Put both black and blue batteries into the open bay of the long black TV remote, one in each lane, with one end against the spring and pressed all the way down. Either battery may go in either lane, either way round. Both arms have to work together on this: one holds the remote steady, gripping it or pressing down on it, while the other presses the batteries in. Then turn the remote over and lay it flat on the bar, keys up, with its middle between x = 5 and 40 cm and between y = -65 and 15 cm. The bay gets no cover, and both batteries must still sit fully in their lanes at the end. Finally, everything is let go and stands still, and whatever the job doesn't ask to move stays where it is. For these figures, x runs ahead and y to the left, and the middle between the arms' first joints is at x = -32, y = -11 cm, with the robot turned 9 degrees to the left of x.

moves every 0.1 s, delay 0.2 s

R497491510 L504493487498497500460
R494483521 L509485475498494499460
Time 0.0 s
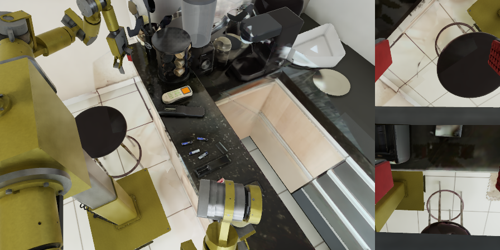C558 R531691275502600502545501411085e513663234 L422703460502600501472501404085e379670481

R490479535503501501500e510475515 L512480467497494499460e525482497
R486477546505502501500e511470515 L513477463496493499460e524476500
R485482549506503502500 L515477464496491499464
R483489555509504503500 L517479463495491499478
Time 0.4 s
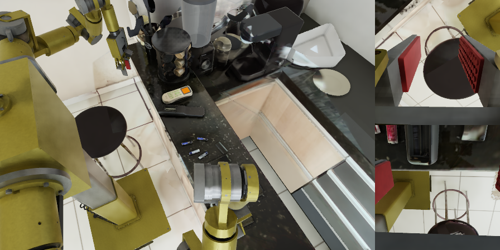C558 R528684286501600504543503410084e515657240 L425697449502600496482496402030e386667479

R482492557510505504500e500492520 L523485464494489499500e519479497
R482492556510505504500e500492517 L529490466493486500500e514479500
R483491554509505503500 L531494471493484500500
R482491555510505504500 L533496469493484499500
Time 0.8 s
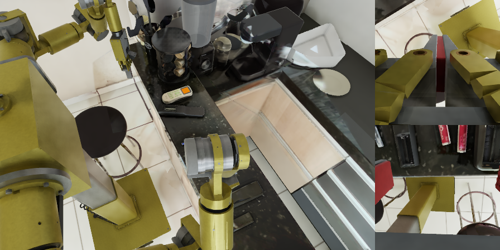C558 R520679312496598518535518408084e515651252 L435689431503599486503486401000e397660476

R482492556510505504500 L533497469492484500500
R482492556509505504500 L533497469492484500500
R482492552509504504500 L527498475494487499500e510498491
R483492550509504503500 L522498480495490499500
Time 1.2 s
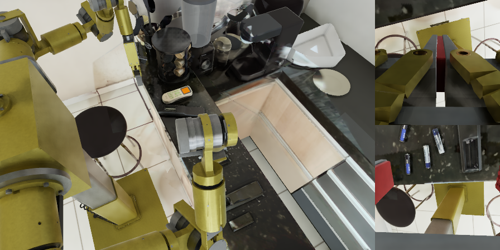C558 R512675336493594532525533409084e513651262 L450688417509596475529473408000e403658472

R487494538507503503500 L512498490498495500500
R490496527505502502500 L502499498
R494498514503502501500
R497499504
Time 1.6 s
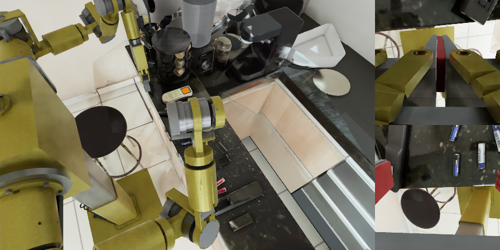C558 R507672352492590542519543412084e510651270 L456688412511595471537469413000e405658469

R499499502
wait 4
R495513501494499498460
R491525501489499496460
R487533501486499494460 L511501493499500499500
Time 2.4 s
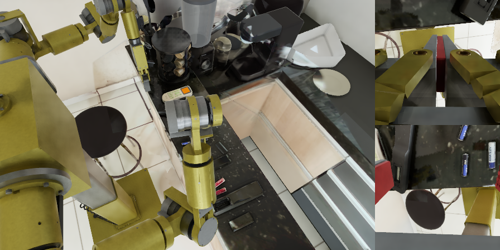C558 R506674353493592540519540410076e508651273 L456688412511595471537469413000e406658469

R486538502483498493468 L522502486497500499500
R487535503485498494488e494490517 L531503479496500499500
R489532502488499494500e495493513 L539504474496500498500
R495526501493499496500 L544504472496500498500
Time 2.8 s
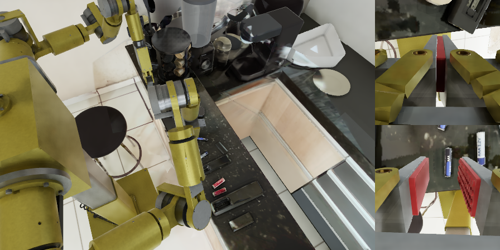C558 R500689354501598518524517404024e505650279 L464688407513594468537465414000e409657465

R498521502 L546504473496500499500
R499512501 L549504481
R499503500 L551504489499500499500
L552504494
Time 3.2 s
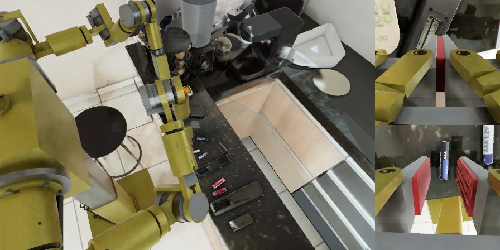C558 R499698355504599512524510404024e504650282 L485690397515592463535460416000e417653456

L552504497
L542505499
L534506499
L518513499
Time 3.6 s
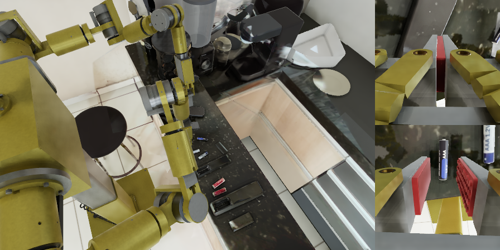C558 R499698355504599512524510404024e504651282 L507693395516591462535459416000e425644445

L505518499
L501511500
L500502500
hold
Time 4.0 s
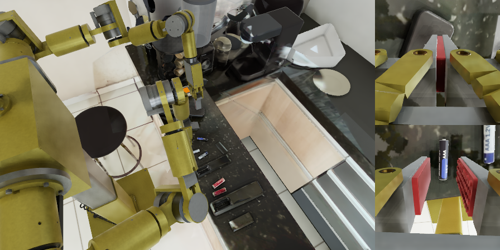C558 R499698355504599512524510404024e504651282 L512698395516591462536459416000e428641439

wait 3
R495507499 L499505501
R490513499 L498510502
R493512500 L499509502
R498510501 L500506501
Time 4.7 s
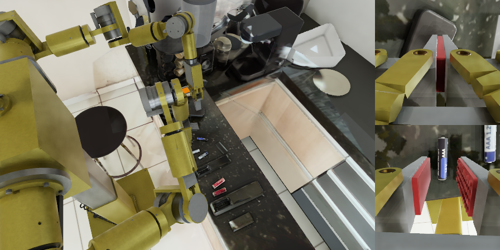C558 R497701354504599511524510404024e503652282 L511700395516591462536459416000e428643439

R499507500 L500502500
R500505500
R500503500e496506502
Re496505503 Le501501495
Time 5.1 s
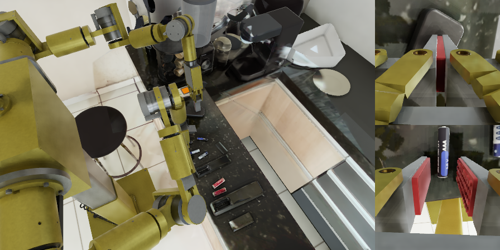C558 R496704355504599512524510404024e503655281 L511701396516591462536459416000e427644440

Le501501495
hold
hold
hold
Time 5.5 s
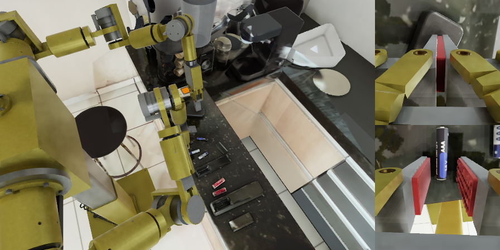C558 R497705354505599511524510403024e502656281 L512701396516591463535459416000e427644439

hold
hold
hold
hold
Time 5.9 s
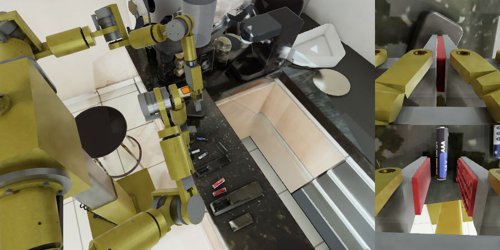C558 R497705354505599511524510403024e502656281 L512701396516591463535459416000e427645439

R500501500 L500501500
R500501500 L500502500
R500501501 L500502500
R500502500 L500501499
R500502500 L500501499
hold
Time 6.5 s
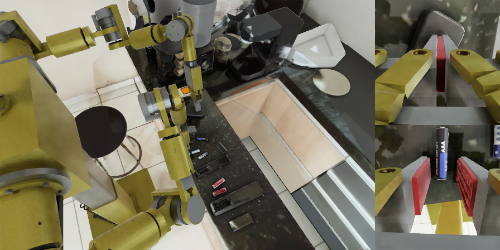C558 R497705354505599511524510403024e502656281 L512701396516591463535459416000e427645439

hold
R500501500 L500501500
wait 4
L500501500
R500501500500500500475
R500501500500500500475
R500500500500500500485
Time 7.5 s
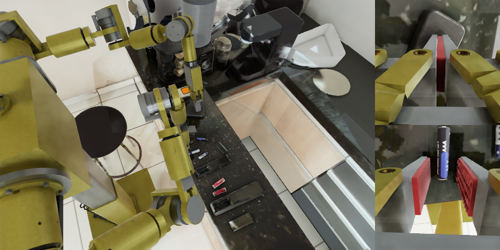C558 R496705355505599512525510404019e502656281 L512701396516591462535459416000e427645439

R500500500
R500500500500500500504
R500500500500500500507
R501499499500500500507
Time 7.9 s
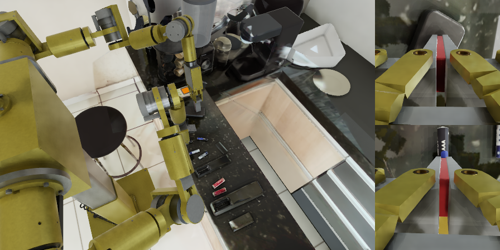C558 R497703355505599513525511404000e502656282 L512701396516591462535459416000e427645439

R500497499500500500506
R500499500500500500506
R500500500500500500505
R500500500500500500505
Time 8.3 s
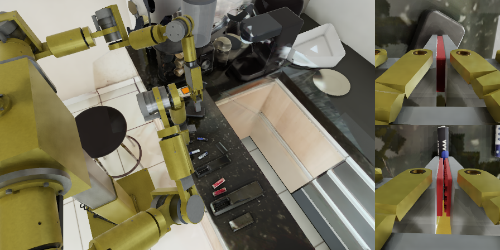C558 R496703355505599512525511404001e502656282 L512701396516591462535459416000e427645439

R500499500500500500519
R500498499500500500519
R498499499499500500513
R497500500
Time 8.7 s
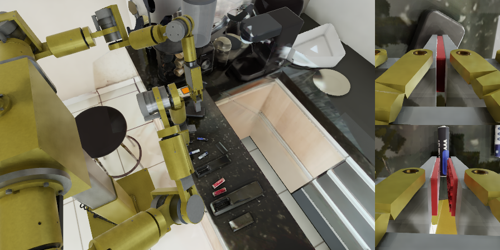C558 R496703355505599512525511404017e502656282 L512701396516591462535459416000e427645439

R499502500
R500504500
R500503500
R500503500
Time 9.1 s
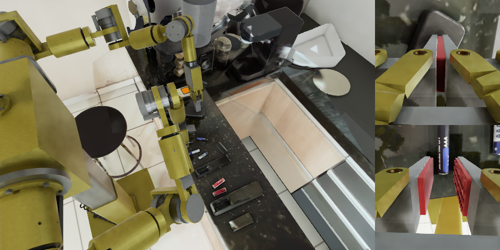C558 R496703355505599511525510404019e501656282 L512701396516591462535459416000e427645439

hold
hold
hold
hold
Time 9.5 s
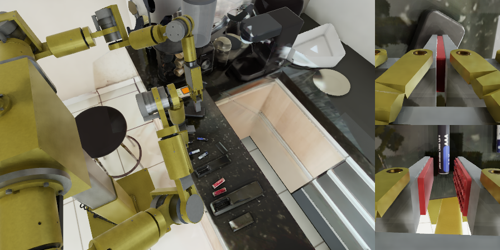C558 R496704355505599511525510404019e501656282 L512701396516591462535459416000e427645439

R500500500500500500495
R500501501500500500495
R500500500500500500482
R500500500500500500485
R500500501500500500492
R500500500500500500492
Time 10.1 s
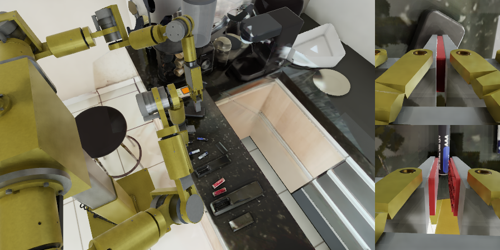C558 R496705355505599511525510404009e501656282 L512701396516591462535459416000e427645439

R500500500500500500492
R499486499501501501492
R499472498502502502492
R493474513503505504492
R486479529505507507492
R480488543506509509492
